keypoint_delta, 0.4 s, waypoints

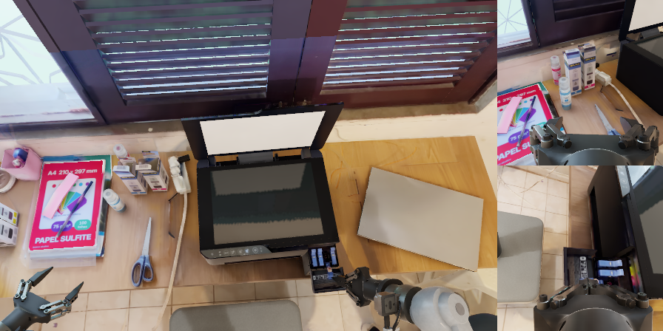R 226 1049 150, -48 82 31, -5 -38 92, 0. L -439 956 140, 33 57 75, 91 0 -41, 89. Camera 1203, 0 91 41, 100 0 0

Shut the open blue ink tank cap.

R500503498501503492500504492 L500500500504500498496500502
